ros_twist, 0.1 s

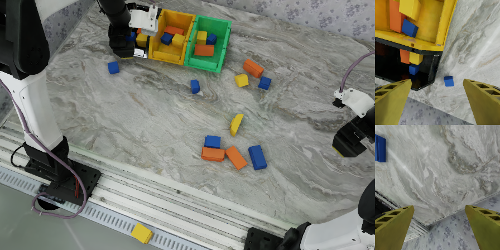R 296 -374 129, 0 0 -100, 82 -58 0, 92. L 411 278 112, 17 -1 -98, -92 -35 -16, 92. Camera -73 -84 704, 41 15 -90, 34 -94 0

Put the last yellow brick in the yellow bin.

right_twist: {linear: {x: 0.000, y: 0.000, z: 0.000}, angular: {x: 0.00, y: 0.00, z: 0.00}}
right_gripper: {position: 0.093}
left_twist: {linear: {x: -0.219, y: 0.172, z: 0.003}, angular: {x: 0.03, y: 0.32, z: 0.46}}
left_gripper: {position: 0.093}
